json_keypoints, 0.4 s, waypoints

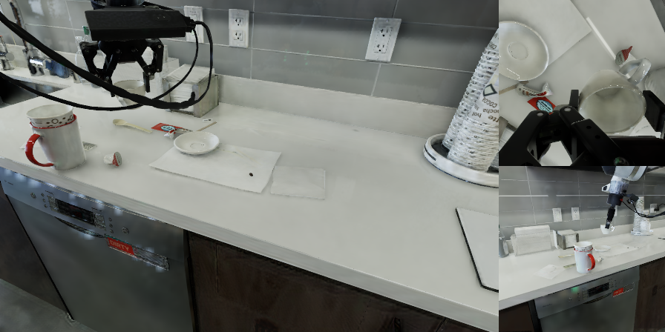R 594 1 192, 15 21 -97, -81 58 0, 64. Camera 160 -455 381, 78 33 -53, 41 -91 3
{"arm": {"points": [575.5, -24.0, 307.9, 628.0, -22.9, 192.1, 559.6, 25.9, 192.0]}}

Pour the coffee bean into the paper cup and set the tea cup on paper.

{"arm": {"points": [522.6, 39.2, 324.5, 553.1, 61.3, 208.4, 512.0, 76.1, 208.7]}}
